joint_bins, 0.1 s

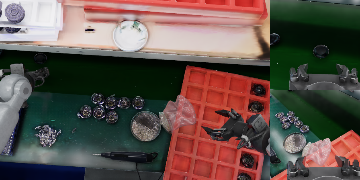R joints 22 -9 -76 128 62 -33 -21, 353 -223 213, 35 50 -79, 77 -63 -6, 73. L joints 45 -33 -1 -88 -82 41 -31, 544 434 69, 56 9 -82, 17 -99 0, 72. Camera 113 15 1324, 28 2 -96, 7 -100 0

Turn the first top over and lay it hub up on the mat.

128 128 128 128 128 128 128 203 128 128 128 128 128 128 128 205
